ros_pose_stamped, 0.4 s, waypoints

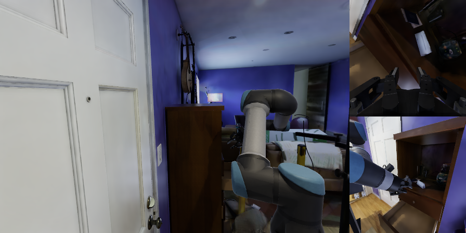R 746 300 76, -15 78 -61, 40 61 68, 36. Camera -618 133 478, 90 43 -12, 43 -90 -3
pose: {position: {x: 0.7457, y: 0.3002, z: 0.0757}, orientation: {x: -0.154, y: -0.884, z: -0.412, w: 0.156}}
gripper: {position: 0.0356}

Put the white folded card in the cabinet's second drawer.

pose: {position: {x: 0.7132, y: 0.4429, z: 0.0787}, orientation: {x: -0.042, y: -0.929, z: -0.300, w: 0.214}}
gripper: {position: 0.0357}
